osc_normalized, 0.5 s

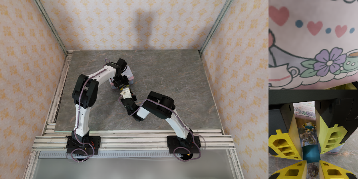R 345 49 42, 95 21 -21, 26 -94 23, 13. L 373 63 48, 3 -28 -96, 40 -87 27, 23. Camera -162 6 963, 49 -1 -87, -1 -100 1

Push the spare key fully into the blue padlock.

[-0.002, -0.005, -0.002, 0.000, 0.000, 0.000, 0.77, 0.003, 0.005, 0.006, 0.000, 0.000, 0.000, 1.00]
